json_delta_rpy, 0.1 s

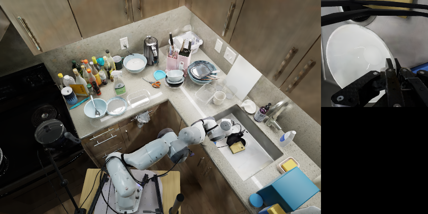R 420 -747 95, 24 -30 -92, -55 74 -39, 5. Camera -315 -212 1604, 55 0 -83, 1 -100 1

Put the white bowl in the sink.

{"arm": {"position": {"x": -0.8, "y": 1.4, "z": -9.5}, "grip": 0.00}}
